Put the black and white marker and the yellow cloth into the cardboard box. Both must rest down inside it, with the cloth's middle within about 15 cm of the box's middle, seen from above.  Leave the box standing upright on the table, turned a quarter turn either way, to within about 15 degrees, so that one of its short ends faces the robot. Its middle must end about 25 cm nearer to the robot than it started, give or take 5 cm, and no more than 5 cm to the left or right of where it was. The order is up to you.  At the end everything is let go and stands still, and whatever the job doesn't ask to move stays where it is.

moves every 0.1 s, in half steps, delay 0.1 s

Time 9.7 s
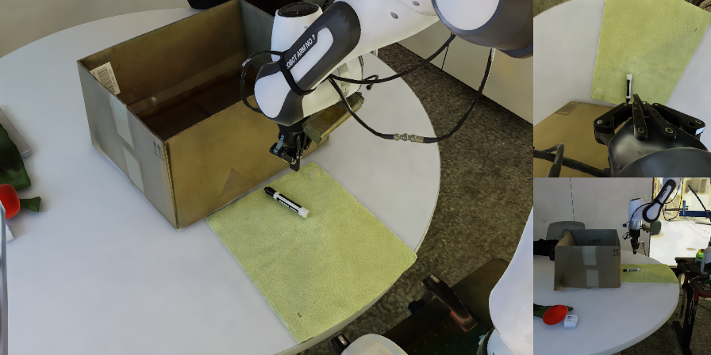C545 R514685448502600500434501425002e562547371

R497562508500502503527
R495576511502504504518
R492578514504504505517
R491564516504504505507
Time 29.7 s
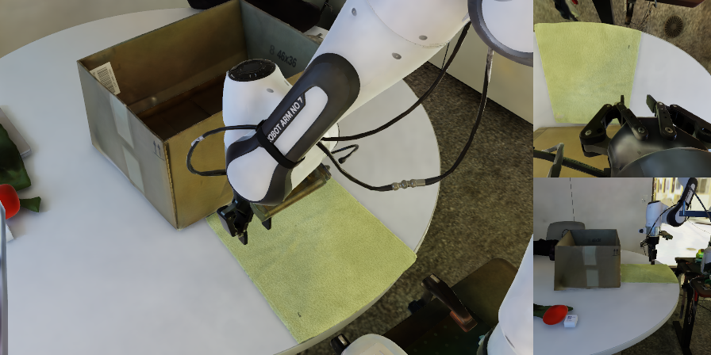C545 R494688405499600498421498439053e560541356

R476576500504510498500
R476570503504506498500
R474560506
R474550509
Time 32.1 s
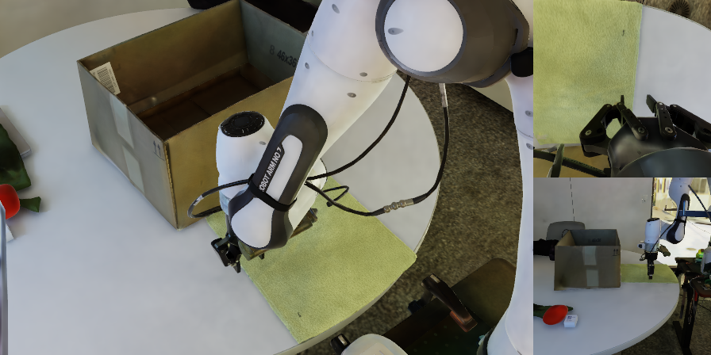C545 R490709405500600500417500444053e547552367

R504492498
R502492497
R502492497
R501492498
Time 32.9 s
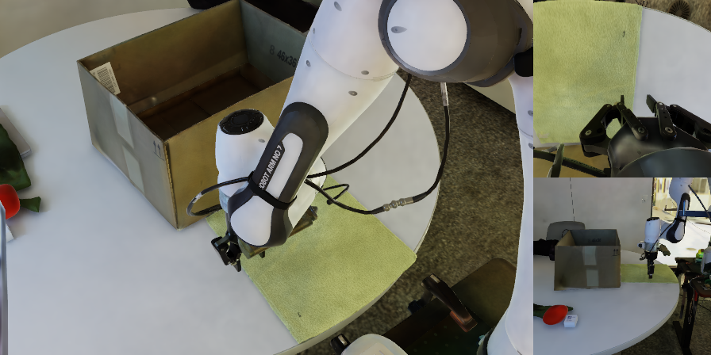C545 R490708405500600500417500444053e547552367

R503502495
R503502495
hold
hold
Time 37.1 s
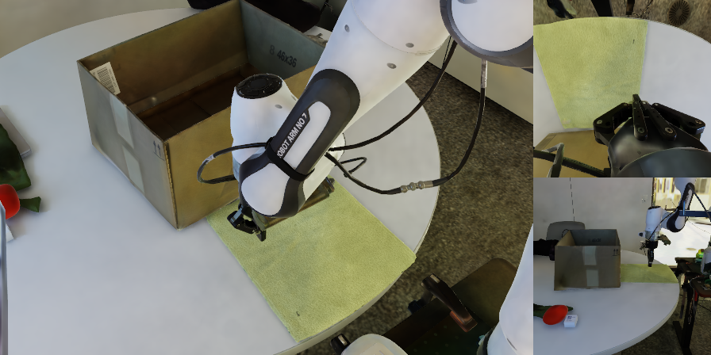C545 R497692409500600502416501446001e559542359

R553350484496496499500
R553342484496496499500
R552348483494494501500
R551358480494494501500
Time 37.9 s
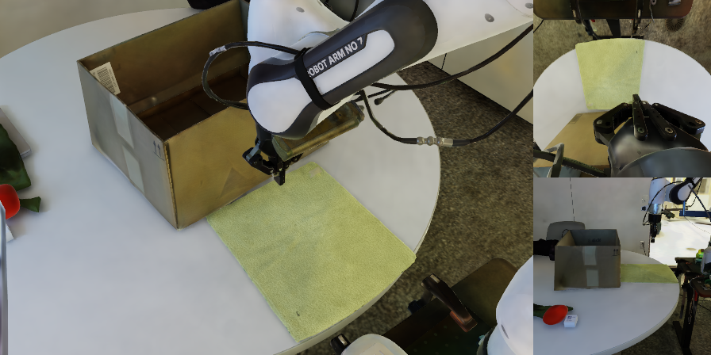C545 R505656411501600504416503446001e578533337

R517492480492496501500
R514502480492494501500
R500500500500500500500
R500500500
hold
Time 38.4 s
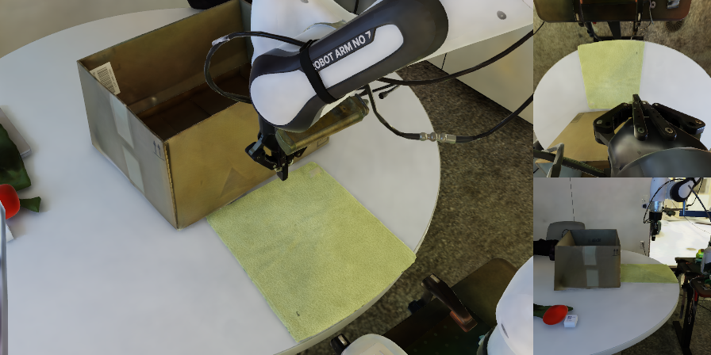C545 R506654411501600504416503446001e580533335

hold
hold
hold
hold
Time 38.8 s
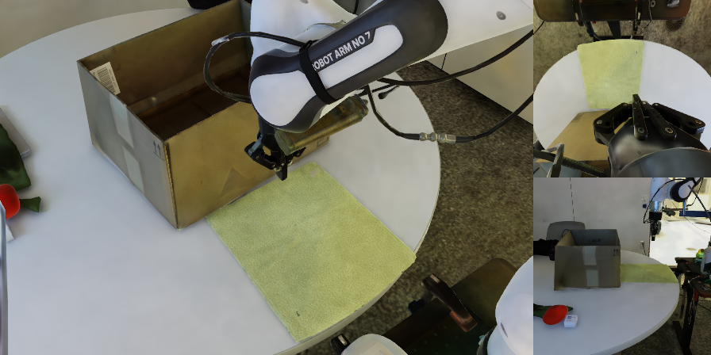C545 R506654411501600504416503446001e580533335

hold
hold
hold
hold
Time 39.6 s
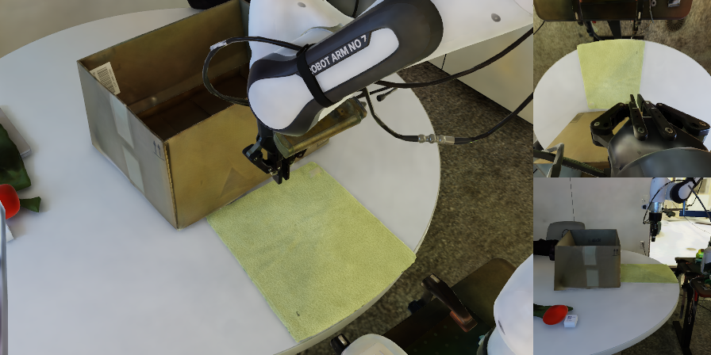C545 R505657411501600504416503446013e578533336

R466594483496504502510
R466598483496504499515
R466596483497504500514
R464594485498504499512
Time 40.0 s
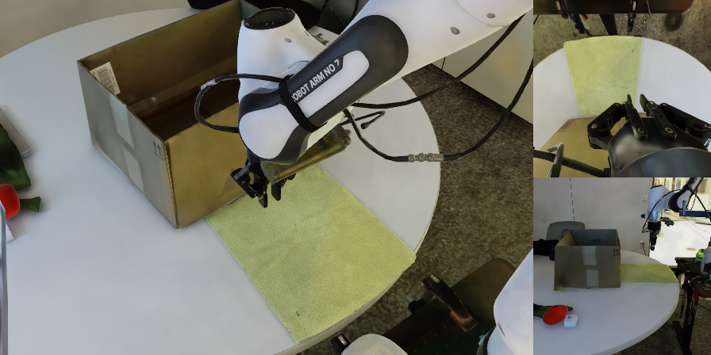C545 R500669409500600502416501446030e571535344

R463594486498502499513
R465596487498502499511
R464596492498502499511
R467598494500502500509
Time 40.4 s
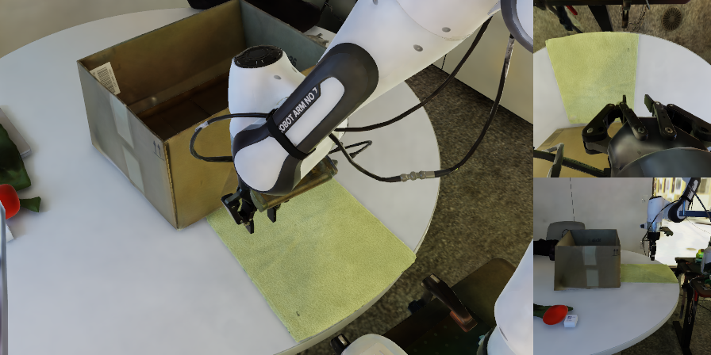C545 R496683406500600500415500447046e564539353

R472596498501502498506
R478590499
R484574501
R489562505
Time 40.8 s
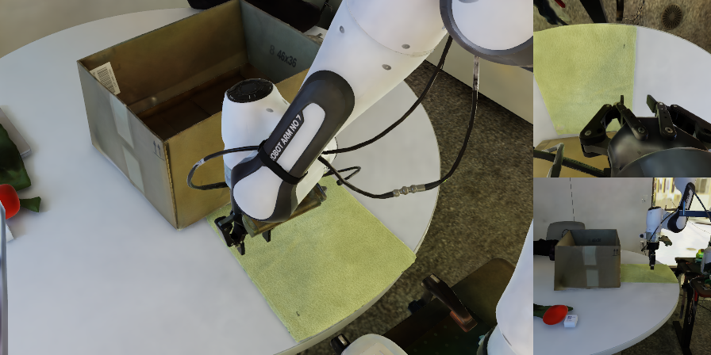C545 R493696404499600499415499448054e557544362

R491550506
R494540508
R495534507
R495528507
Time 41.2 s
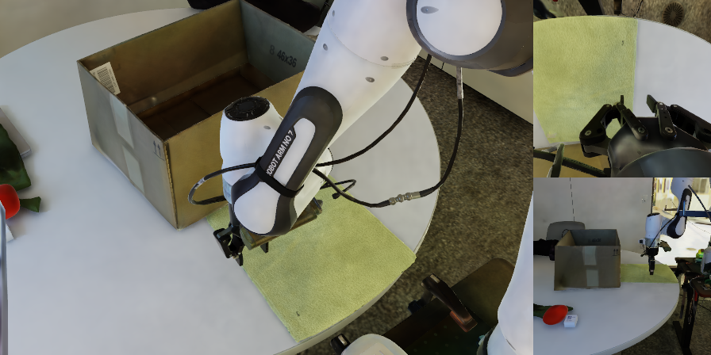C545 R492703404499600498415499448054e552548366

R497526505
R497524505
R499524504
R499522504
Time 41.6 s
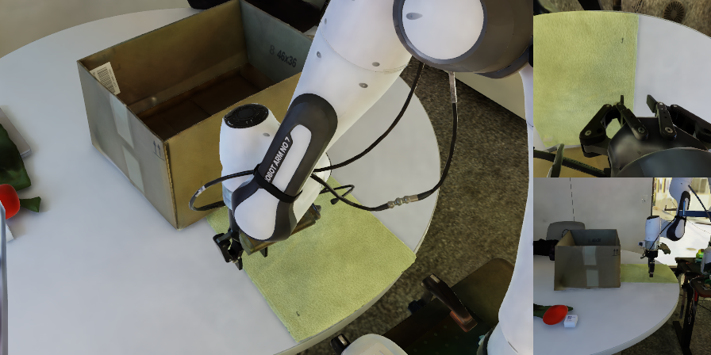C545 R491706404499600498415499448054e550550368

R499516504
R499510504
R498506506
R498504506
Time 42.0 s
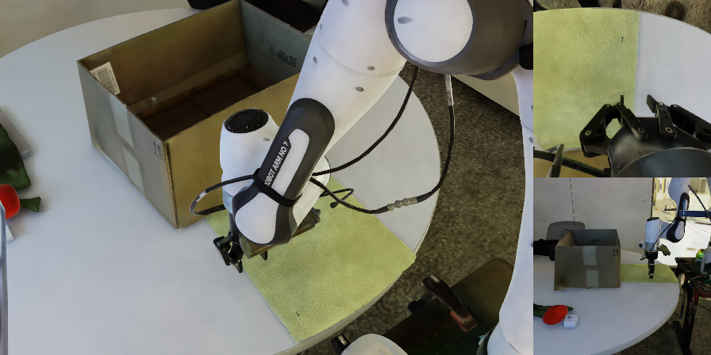C545 R491708404500600498415499448054e549552369

R499502504
hold
hold
hold
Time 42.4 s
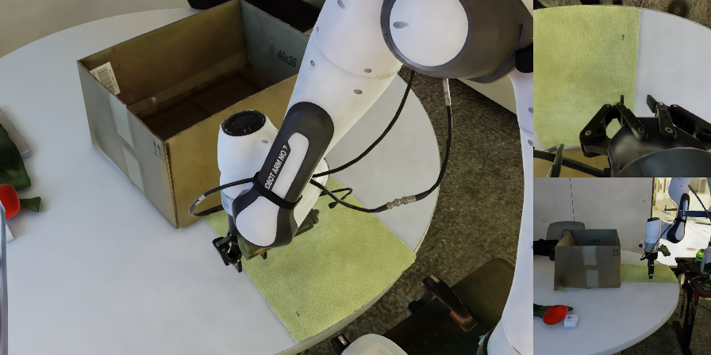C545 R491709405500600500415500448054e548552368

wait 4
R501508498
R500516497
R498526499
R498526499
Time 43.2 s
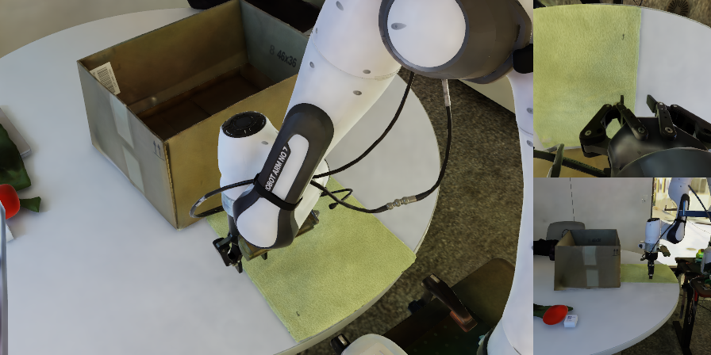C545 R491710405500600500415500448054e548553369

R497528500
R497528500
R497528500
R497522500
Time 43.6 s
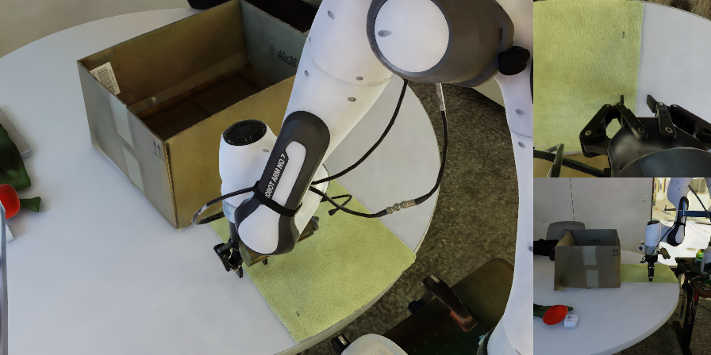C545 R491714405500600500415500448054e545555370

R497518500
R497514500
R499510502
R499508502
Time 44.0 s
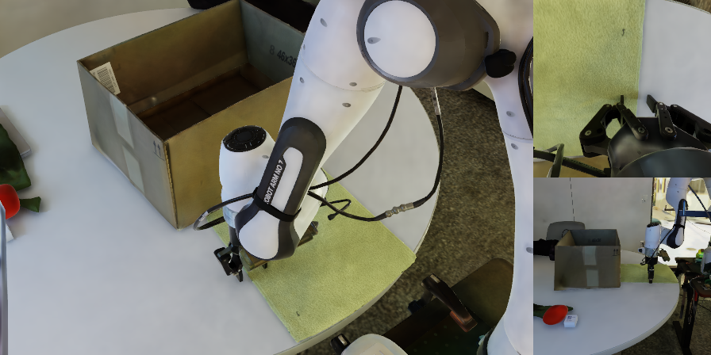C545 R491716405500600500415500448054e544557372

R499508502
R499510502
R497510500
R498508499
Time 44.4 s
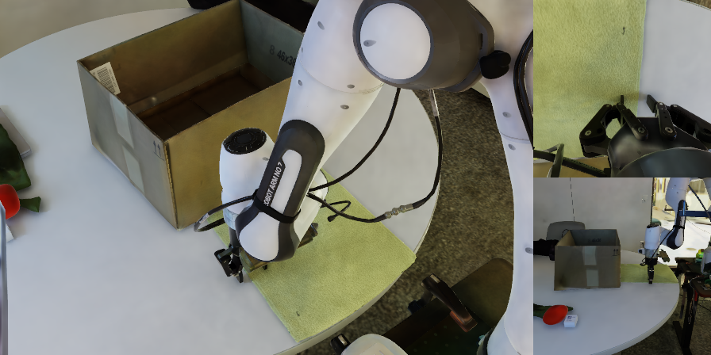C545 R491718405500600500415500448054e543558372

R498508499
R498508499
R498510499
R500500500
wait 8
R500502500
hold
hold
hold
hold
hold
hold
hold
R500516500500500500460
R500518500500500500460
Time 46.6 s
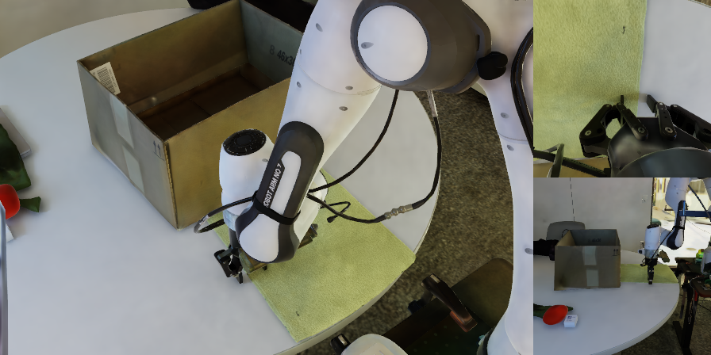C545 R491718405500600500415500448051e543558372

R498518499500500500460
R502520494498500499460
R504516491498500499470e490514507
R509518491498500499480
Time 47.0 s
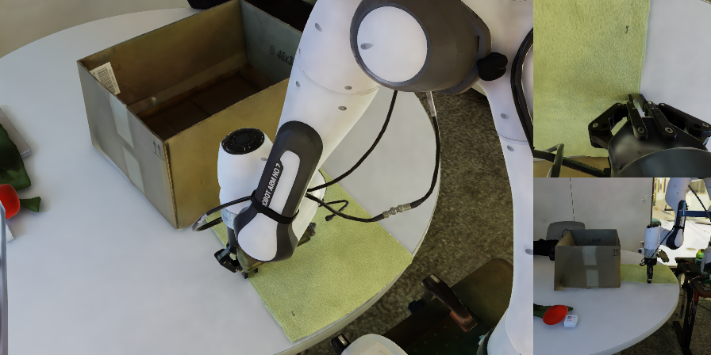C545 R490718406500600501415500448015e542558372

R513518495497500498490
R513518495497500498491
R513518495497500498491
R513518495
R513518495
R513518495
R513518495
R513518495
R513516495
R513516495
R513516495
R500500500500500500492
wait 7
R506486499
R512472501
R522446501
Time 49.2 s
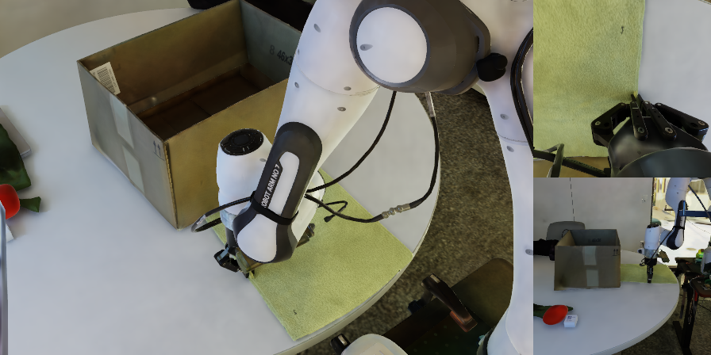C545 R489718405499600501415500448009e543558371

R532420500
R546384498
R557358496
R563338493
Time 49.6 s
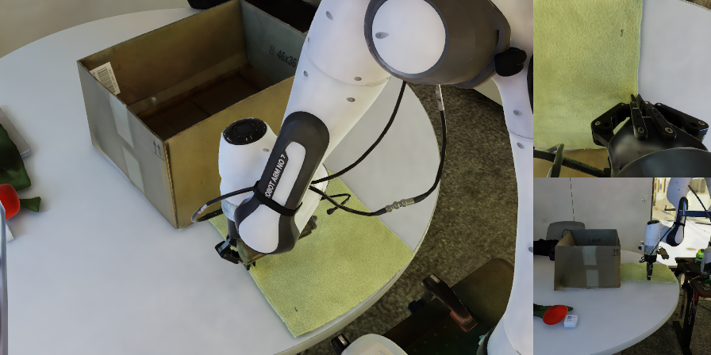C545 R491711407499600502414500449009e547554369

R558370487
R558368484
R557368479
R555356480496496499492
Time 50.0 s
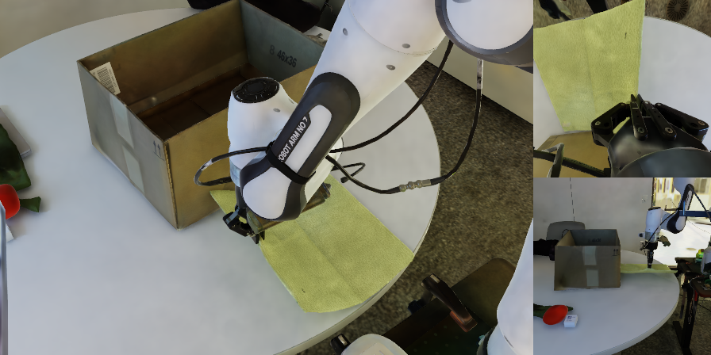C545 R495693409499600503414501449009e559543360

R556344483
R556338483
R555348480
R552360478497496500492
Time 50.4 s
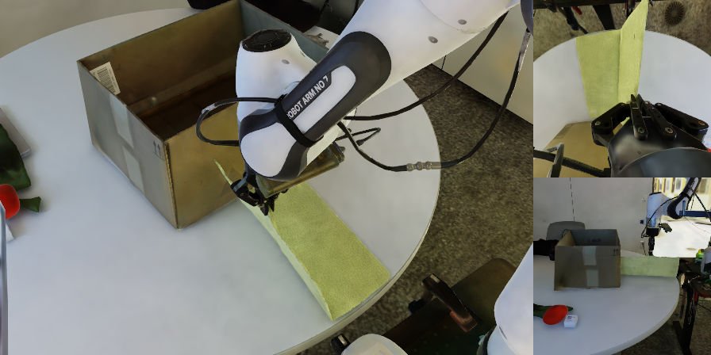C545 R500673411500600503414501450009e569536348

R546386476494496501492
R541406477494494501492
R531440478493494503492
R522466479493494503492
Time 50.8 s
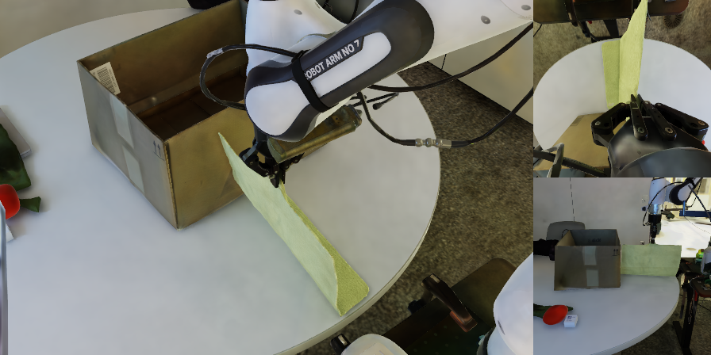C545 R504657411501600504414502450009e578533337

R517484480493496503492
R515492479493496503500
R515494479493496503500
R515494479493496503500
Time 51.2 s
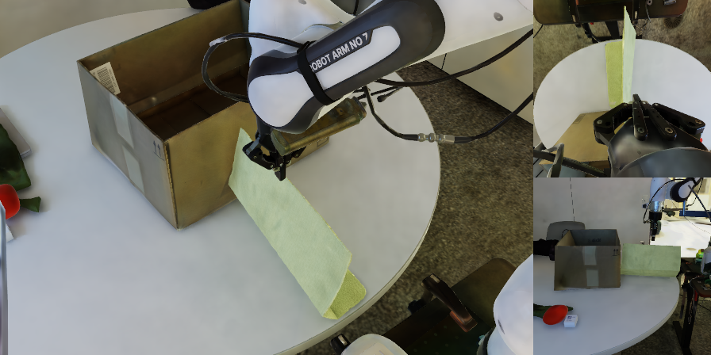C545 R505655411500600504414502450000e579533334

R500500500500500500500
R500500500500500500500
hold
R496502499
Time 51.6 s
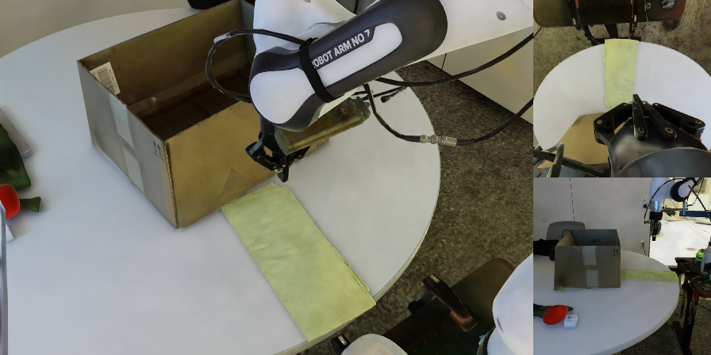C545 R506654410500600502414501449000e580533334

R496502499
R507520507500500500514
R517538517500502500506
R532560528500502500515
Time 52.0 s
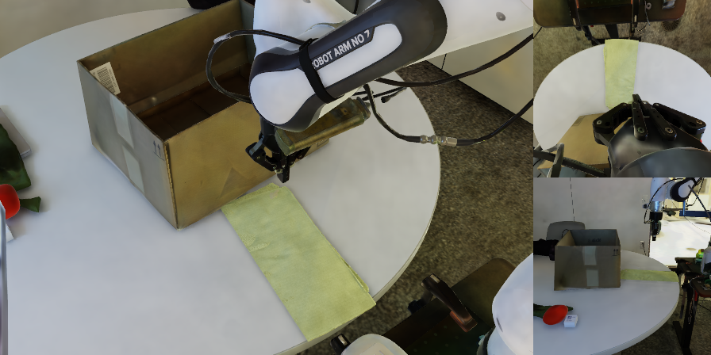C545 R507655410500600502414501450007e580533334

R538576539500502500506
R539580542500502500509
R540584548502502501512
R539586549502500501512
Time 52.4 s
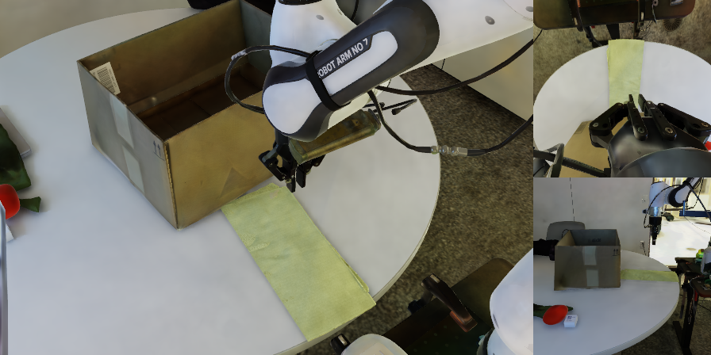C545 R513664413500600500412501452018e578533338

R540582548503500500512
R541584549503500500518
R543586550503500500511
R541584549503498500509
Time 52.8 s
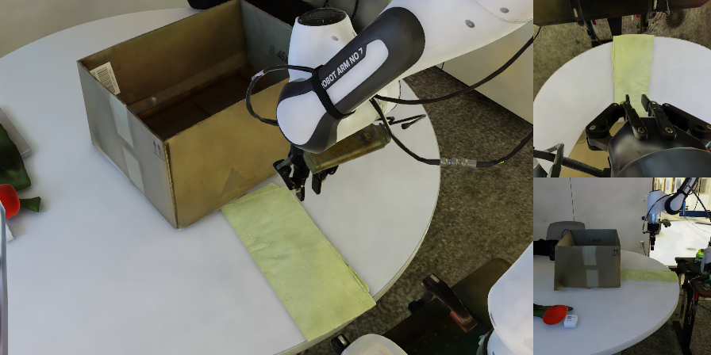C545 R519674418500600499411499455037e574535346

R541590546504498498509
R536596543504498498508
R531596539504498498508
R525600535
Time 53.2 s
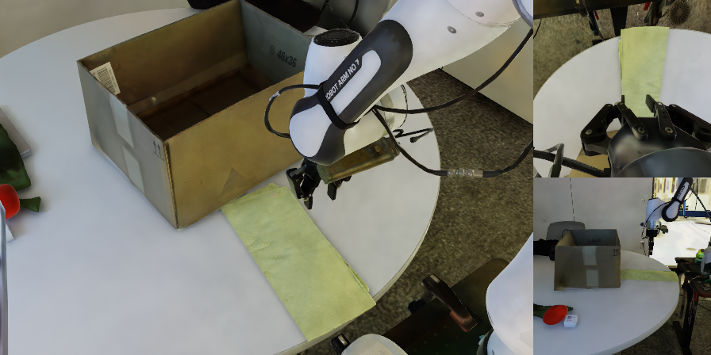C545 R525686423500600499410499456050e571538356

R520598531
R514592529
R506578529
R500566527
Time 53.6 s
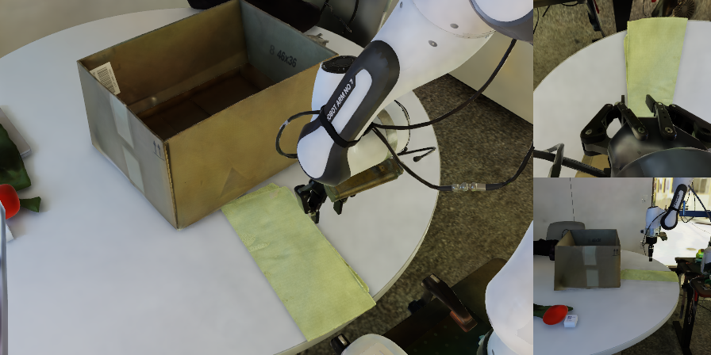C545 R529698425500600499410499457050e567542365

R497556525
R495548524503496500500
R497542522503496500500
R497538522504496501500
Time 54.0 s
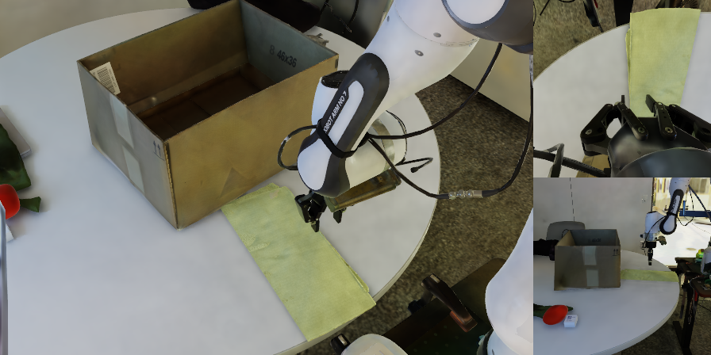C545 R530705425500600498410499457050e564546371

R498534520504494501500
R496534519506494499500
R497532518504494498500
R497530518504496498500
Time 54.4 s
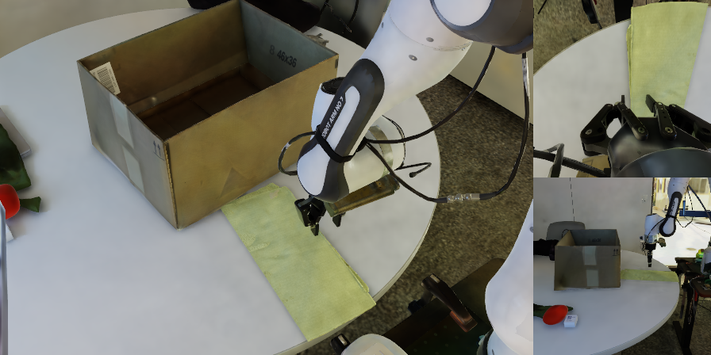C545 R530709426500600498410499457050e563549374

R497524518506496499500
R495518518506496499500
R496514517506496499500
R494512515506496499500
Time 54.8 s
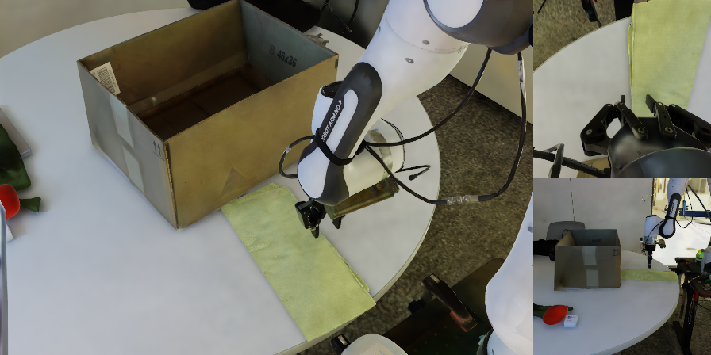C545 R530710426500600498410499457050e562550376

R494512515506496499500
R495512511
R495510507
R495506504
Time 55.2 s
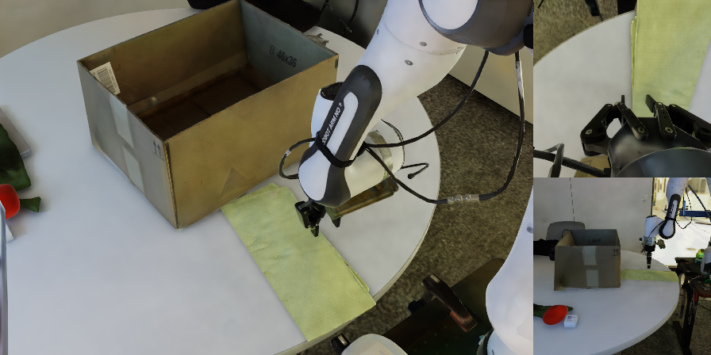C545 R530711428500600500411500455050e561551376

R497502500
hold
hold
hold
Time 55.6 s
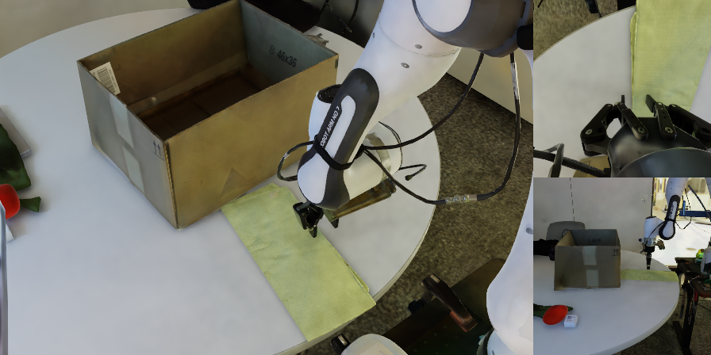C545 R529712428500600501411501455050e561551377

hold
hold
hold
hold
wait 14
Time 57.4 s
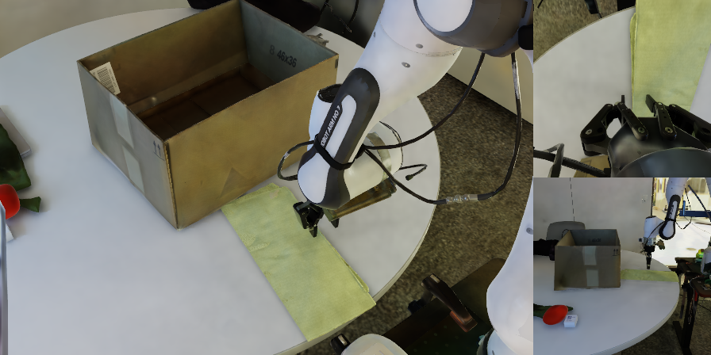C545 R529712428500600501410501456050e561551377

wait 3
R499506502
R499516502497500500500
R499522502
R499530502
R497536500
R496538502
R494536505
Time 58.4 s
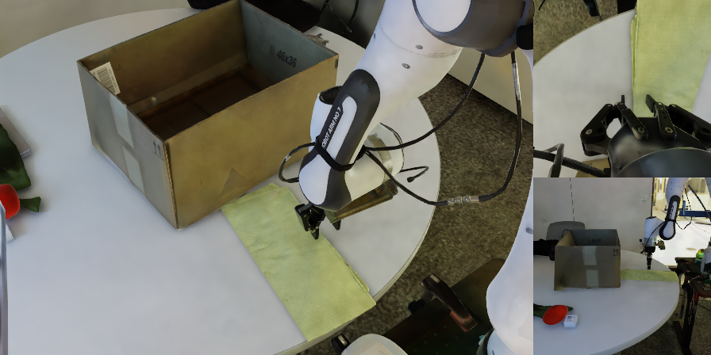C545 R530713427501600500410501456050e561552377

R491534509
R490532510
R491530513
R490530515
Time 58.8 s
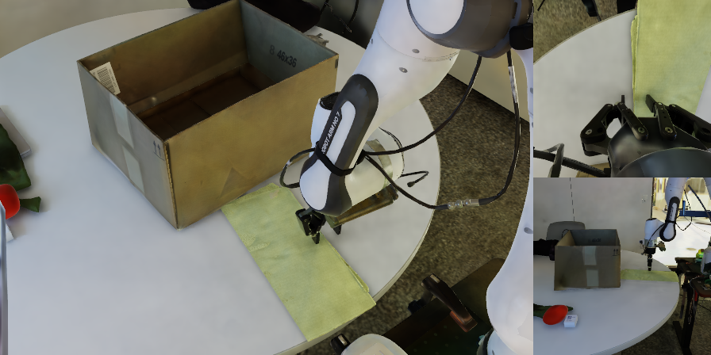C545 R531715426501600499410501456050e560553379

R490530515
R490530515
R490530515500498503460
R490532515500498503460
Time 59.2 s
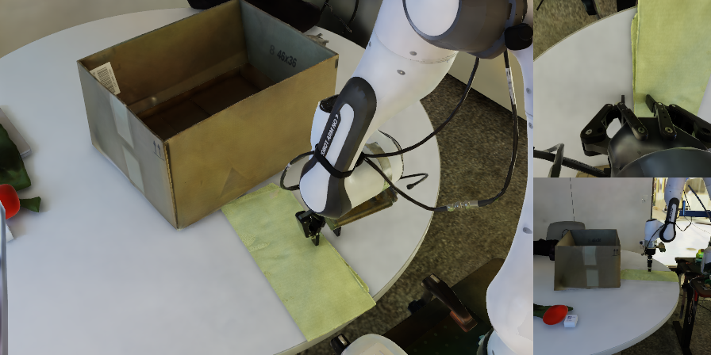C545 R531717426501600499410500456049e559554380

R491528513500498503460
R494528513499498502463
R495528511500498500473
R496528509498498499483
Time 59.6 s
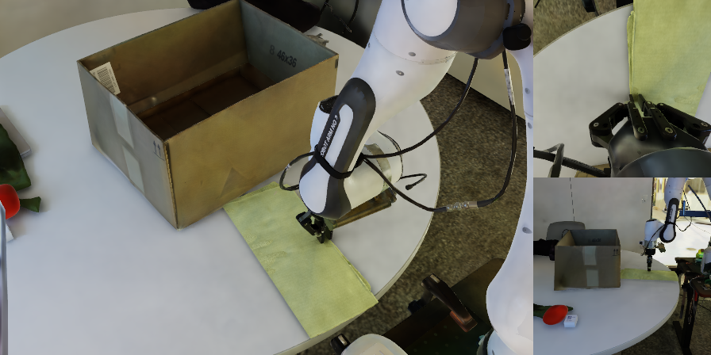C545 R530717427500600500410500456013e559554380

R493528510500498500491
R493528510500498500491
R493526510500498500491
R493524510
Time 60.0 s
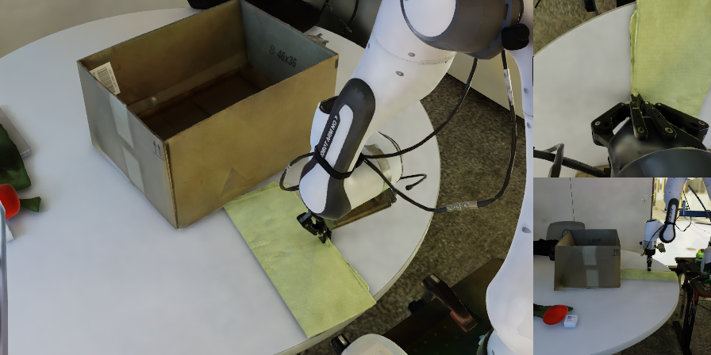C545 R530717427500600500410500456010e559555381

R494524508
R494524508
R494524508
R494524508
R494526508
R494526508
R494528508
R500500500
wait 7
R500490497
R500480497
R497460493
R495440489
R490420483
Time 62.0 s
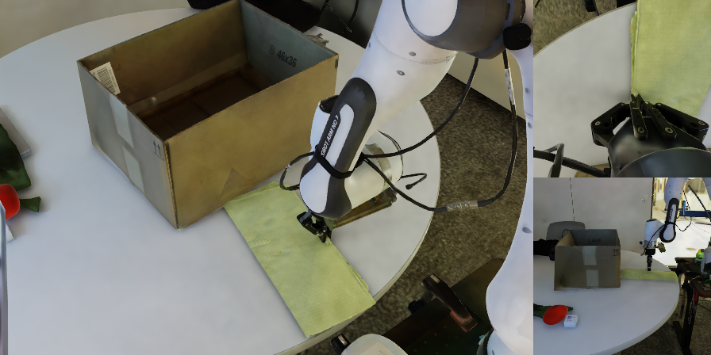C545 R530716427500600500410500455009e560553379

R485404480
R481396472
R479394468
R476398461
